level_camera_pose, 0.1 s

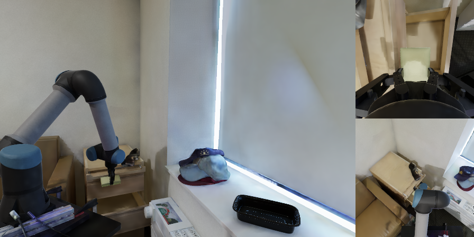R -415 566 1276, -11 97 23, 42 26 -87, 54. Camera 506, 0 13 99, 100 -2 0
R396642569489597523542526413054

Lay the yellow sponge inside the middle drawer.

R393642576488597523542526413014
